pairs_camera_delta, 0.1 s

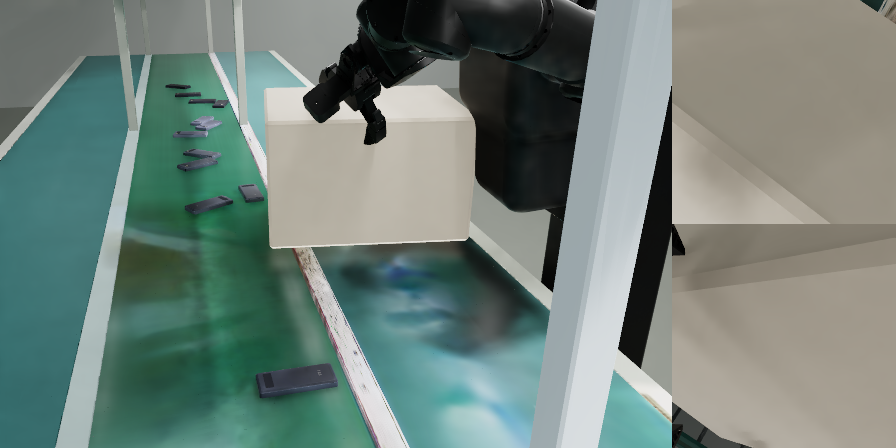R 24 -313 1458, -42 79 -45, 9 -46 -89, 108. L 28 -195 1245, -3 35 94, -63 -73 25, 108. Camera 566, 0 -92 -38

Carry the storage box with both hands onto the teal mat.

R: position x=+15 y=-4 z=-26 rotation rx=-4.9 ry=-1.9 rz=-0.4 | L: position x=+7 y=-28 z=+8 rotation rx=+3.5 ry=-0.5 rz=+2.4
